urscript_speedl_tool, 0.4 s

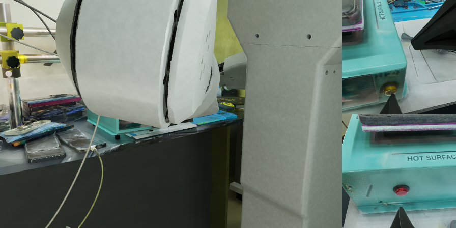R -30 223 920, -78 42 -47, -51 0 86, 0. L -29 222 828, -36 42 83, 92 0 40, 0. Camera 273, 0 25 97, 100 0 0

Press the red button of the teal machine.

speedl(in_tool([0.014, 0.007, 0.022, -0.01, -0.01, -0.01]), a=5) # right
rq_move(255) # right
speedl(in_tool([0.003, -0.007, -0.011, -0.01, 0.00, 0.01]), a=5) # left
rq_move(152) # left
